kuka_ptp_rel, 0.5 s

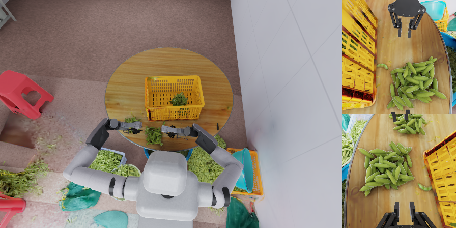R joints 45 33 -59 -101 4 41 44, 445 40 110, 30 57 -76, 94 -7 32, 18. L joints -30 69 42 -95 -16 3 -55, 448 241 115, 31 -58 -76, -94 -7 -33, 18. Camera -107 -1 1309, 51 2 -86, 9 -100 2

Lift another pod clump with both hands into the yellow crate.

R: PTP_REL {A1 -1.14, A2 -0.53, A3 -0.57, A4 0.56, A5 -0.42, A6 -0.65, A7 -1.18}
R: GRIP(17.6)
L: PTP_REL {A1 0.92, A2 -0.07, A3 0.56, A4 0.75, A5 0.71, A6 -1.06, A7 0.76}
L: GRIP(17.6)
